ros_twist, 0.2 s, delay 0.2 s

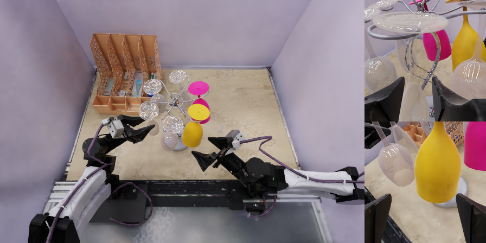R 127 -71 242, 72 70 -1, 67 -70 -25, 88. L 215 135 265, 48 -84 26, -85 -52 -10, 35. Camera -112 11 856, 48 -1 -87, -1 -100 0

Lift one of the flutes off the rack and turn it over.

right_twist: {linear: {x: -0.020, y: -0.023, z: 0.010}, angular: {x: 0.02, y: 0.00, z: -0.01}}
right_gripper: {position: 0.089}
left_twist: {linear: {x: 0.001, y: 0.002, z: -0.001}, angular: {x: 0.01, y: -0.01, z: 0.00}}
left_gripper: {position: 0.036}
